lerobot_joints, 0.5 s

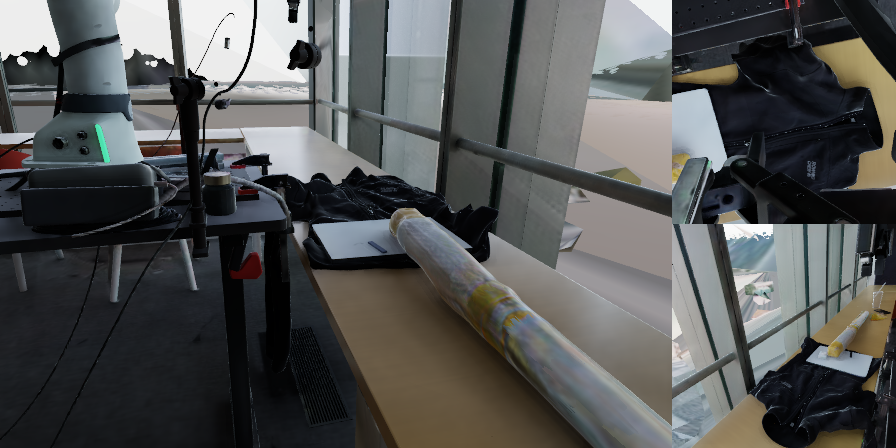R joints 3 -21 8 -136 8 114 16, 419 104 467, -5 8 -100, 16 98 7, 88. Camera 243 -1041 357, 23 92 -32, 97 -24 1
{"j1.pos": 3.0, "j2.pos": -21.4, "j3.pos": 7.7, "j4.pos": -135.8, "j5.pos": 7.8, "j6.pos": 113.9, "j7.pos": 15.8, "grip.pos": 100}

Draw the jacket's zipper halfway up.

{"j1.pos": -1.0, "j2.pos": 2.2, "j3.pos": 3.5, "j4.pos": -132.2, "j5.pos": 2.7, "j6.pos": 134.4, "j7.pos": 4.7, "grip.pos": 100}
